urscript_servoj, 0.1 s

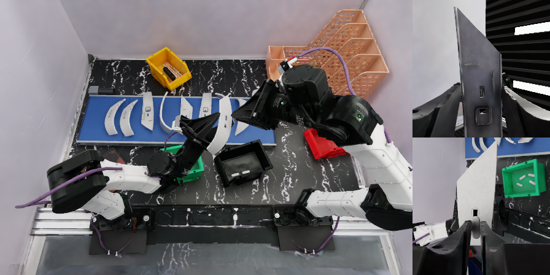R joints 52 66 96 -63 4 66, 162 -57 405, 57 61 -54, 1 -67 -75, 9. L joints -68 79 27 85 -23 -107, 168 -15 369, 66 -56 50, 2 68 73, 47. Camera -203 36 946, 49 -2 -87, -2 -100 1
servoj([0.9060, 1.1510, 1.6806, -1.1045, 0.0620, 1.1606]) # right
rq_move(231) # right
servoj([-1.1820, 1.3860, 0.4682, 1.4878, -0.4071, -1.8640]) # left
rq_move(121) # left

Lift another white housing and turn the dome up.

servoj([0.9045, 1.1648, 1.6710, -1.0861, 0.0578, 1.1660]) # right
rq_move(255) # right
servoj([-1.1775, 1.3825, 0.4671, 1.4819, -0.4065, -1.8609]) # left
rq_move(247) # left
